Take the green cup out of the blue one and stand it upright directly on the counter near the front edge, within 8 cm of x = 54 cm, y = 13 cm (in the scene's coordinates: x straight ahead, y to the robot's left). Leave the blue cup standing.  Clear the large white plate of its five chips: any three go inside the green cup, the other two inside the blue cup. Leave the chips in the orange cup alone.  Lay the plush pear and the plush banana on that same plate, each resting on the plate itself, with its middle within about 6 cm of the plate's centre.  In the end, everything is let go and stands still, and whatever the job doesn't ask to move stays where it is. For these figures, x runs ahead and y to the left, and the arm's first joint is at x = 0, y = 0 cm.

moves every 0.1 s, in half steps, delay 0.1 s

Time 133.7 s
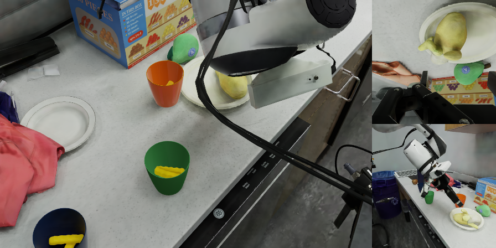C550 R523623400484575564406507468079e583520304

R430476558504496526500e493504515
R424472558503494530500e493506517
R415468558503494532500e493506517
R410468554500492534500e492506519
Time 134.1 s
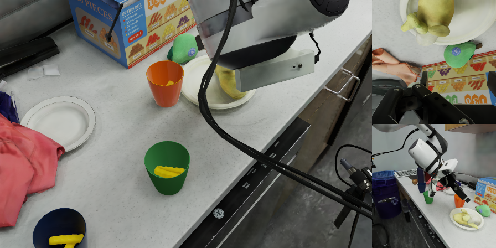C550 R513618409473570566406497465079e583520306

R404472546496490532500e492506519
R402474539492488533500e492506520
R402476535488488532500e493506523
R402478533484488531500e492506525
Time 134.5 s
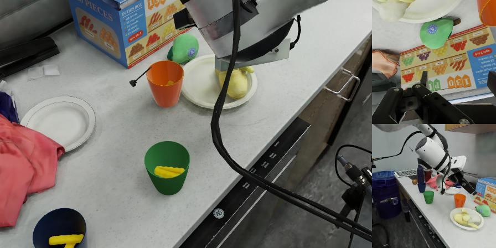C550 R502613414461566564410484460079e583520308

R401478528481488528500e494506527
R402484520478486525500e494506525
R407496503473486521500e495506524
R417510489468488515500e495506524
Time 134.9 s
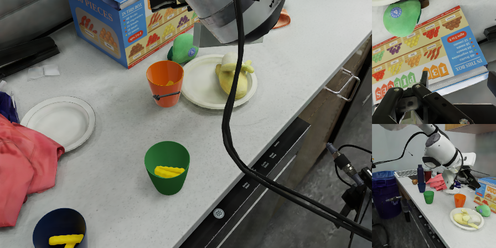C550 R486608418446564555417468455079e583521312

R429516487465490510500e496506526
R437520487463492505500e498506529
R450526485462494501500e498508529
R463532484461498497500e497508530
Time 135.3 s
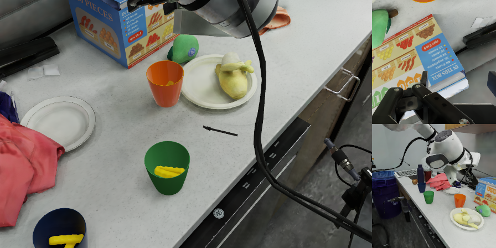C550 R476608415441569542420459456079e583521315

R474540482461502490500e497508530
R486546483462506486500e497508530
R500550485464508483500e497508530
R514554490465512479500e497508530
